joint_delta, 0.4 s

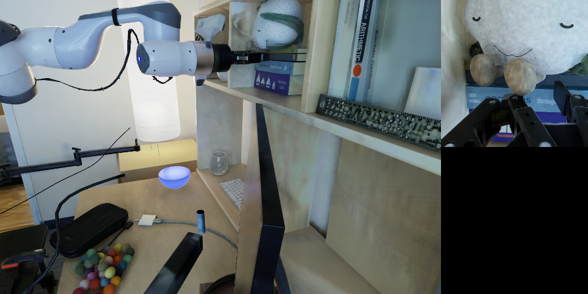R joints 62 61 -84 -84 156 158 81, 865 56 587, 100 3 1, 3 -100 0, 40. Camera 411 -650 611, 39 85 -35, 91 -42 0

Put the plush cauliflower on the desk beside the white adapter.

R448503532566480527516501
